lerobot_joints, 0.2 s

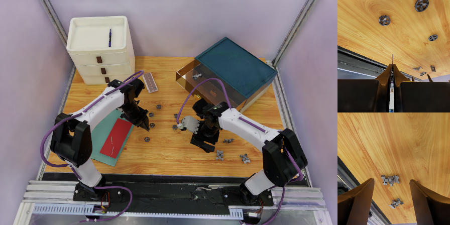R joints 37 89 61 -57 -9 -37, 200 -151 73, -2 18 -98, 96 -27 -7, 61. L joints -24 98 76 -66 12 -77, 252 119 113, -5 -20 -98, 79 -60 9, 0. Camera -164 1 957, 51 2 -86, 3 -100 -1
{"right_j1.pos": 36.6, "right_j2.pos": 88.9, "right_j3.pos": 61.3, "right_j4.pos": -57.4, "right_j5.pos": -9.1, "right_j6.pos": -36.8, "right_grip.pos": 71, "left_j1.pos": -23.9, "left_j2.pos": 97.6, "left_j3.pos": 76.5, "left_j4.pos": -66.4, "left_j5.pos": 11.7, "left_j6.pos": -76.7, "left_grip.pos": 0}

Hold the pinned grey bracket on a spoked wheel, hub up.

{"right_j1.pos": 39.2, "right_j2.pos": 90.8, "right_j3.pos": 60.5, "right_j4.pos": -63.2, "right_j5.pos": -1.2, "right_j6.pos": -37.6, "right_grip.pos": 72, "left_j1.pos": -25.1, "left_j2.pos": 95.4, "left_j3.pos": 78.2, "left_j4.pos": -69.6, "left_j5.pos": 4.5, "left_j6.pos": -81.5, "left_grip.pos": 0}
